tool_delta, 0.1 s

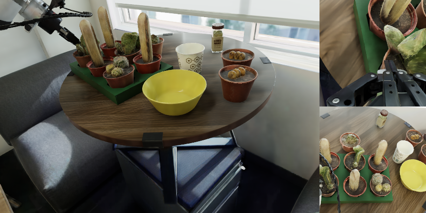R -340 294 840, 59 80 10, 46 -24 -85, 3. Camera 379, -7 59 80, 99 11 0

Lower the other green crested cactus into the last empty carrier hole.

R496503501501500501497
